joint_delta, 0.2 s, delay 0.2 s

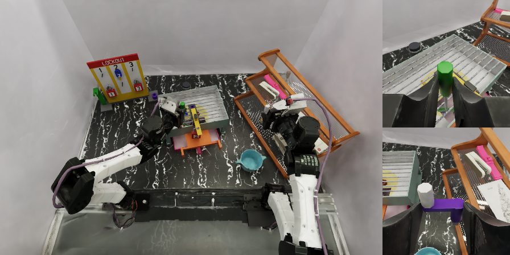R joints -6 36 46 -20 -17 -2, 269 -286 303, 97 18 -16, 18 -98 -1, 57. L joints -42 71 37 34 -13 0, 329 56 253, 87 -49 2, -49 -87 0, 18. Camera -192 2 962, 51 2 -86, 1 -100 -2

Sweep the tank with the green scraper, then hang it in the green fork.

R500500500500500500459 L394559525536175504482
